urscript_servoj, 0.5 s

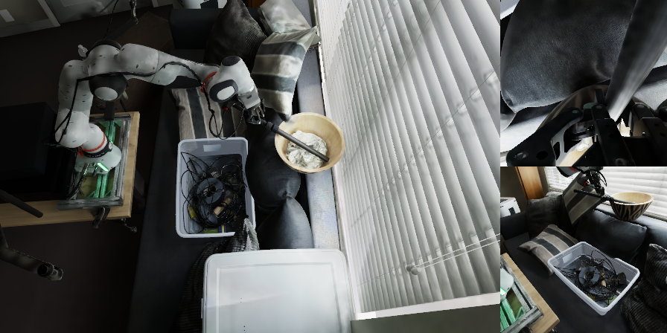R joints 3 29 3 -96 -23 143 48, 756 32 520, 35 -18 -92, 46 89 1, 19. Camera 660 -790 1707, 2 45 -89, 100 -6 0
servoj([0.0444, 0.5022, 0.0449, -1.6802, -0.4048, 2.4967, 0.8461])
rq_move(199)

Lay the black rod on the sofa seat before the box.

servoj([0.1068, 0.2547, 0.0248, -1.8428, -0.4951, 2.4723, 0.9421])
rq_move(255)
